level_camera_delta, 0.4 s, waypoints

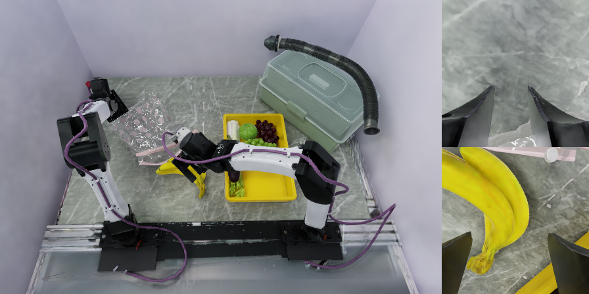R -74 840 430, -44 76 47, 64 -11 76, 87. L -407 888 684, -21 75 63, 82 -22 53, 40. Camera 942, 1 86 51, 100 -1 0

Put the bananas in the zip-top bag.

R516490492499494498501 L500499501501500500501
